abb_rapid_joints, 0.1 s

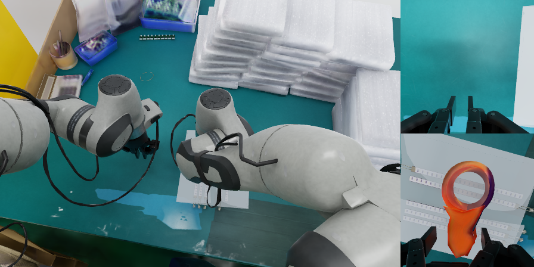R joints 38 19 -3 -126 2 146 107, 454 -15 86, 0 0 -100, -96 -28 0, 66. L joints -28 2 10 -145 1 146 -23, 431 200 114, 0 0 -100, 5 -100 0, 20. Camera 73 -45 954, 48 7 -87, 15 -99 0
T_ROB_R: MoveAbsJ [38.1,18.6,-2.6,-126.3,2.1,145.7,107.0], vmax, fine, tool0;
T_ROB_R: g_MoveTo 66.3;
T_ROB_L: MoveAbsJ [-27.9,1.5,9.7,-145.3,0.7,146.0,-22.6], vmax, fine, tool0;
T_ROB_L: g_MoveTo 19.9;

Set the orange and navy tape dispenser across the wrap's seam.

T_ROB_R: MoveAbsJ [38.2,14.9,-2.9,-126.2,1.5,141.5,107.4], vmax, fine, tool0;
T_ROB_R: g_MoveTo 66.4;
T_ROB_L: g_MoveTo 20.3;
